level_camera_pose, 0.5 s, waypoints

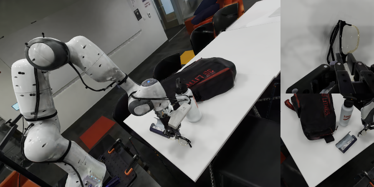R -109 605 559, -1 100 -3, -72 -3 -69, 12. Camera 681, -24 44 86, 88 48 0
R473651390499600497428497431012

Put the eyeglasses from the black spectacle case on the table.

R475661390499600500429499430000
